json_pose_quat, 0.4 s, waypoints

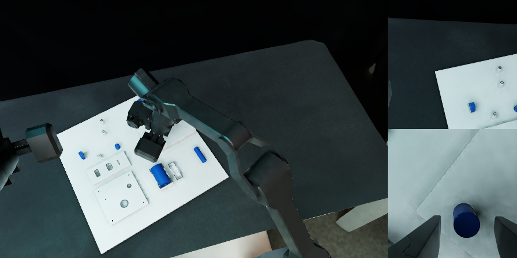R 421 22 61, 15 23 -96, 83 -56 -1, 34. L 354 282 294, 78 6 -62, 9 -100 1, 86. Camera 20 -1 807, 47 -10 -88, -23 -97 -2
{"right": {"position": [0.421, 0.022, 0.061], "rotation": [0.067, -0.877, -0.462, -0.118], "gripper": 0.034}, "left": {"position": [0.354, 0.282, 0.294], "rotation": [0.015, -0.899, -0.043, -0.436], "gripper": 0.086}}

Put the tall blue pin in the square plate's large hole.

{"right": {"position": [0.420, 0.022, 0.046], "rotation": [0.067, -0.877, -0.462, -0.116]}, "left": {"position": [0.354, 0.313, 0.295], "rotation": [0.032, -0.896, -0.079, -0.437]}}
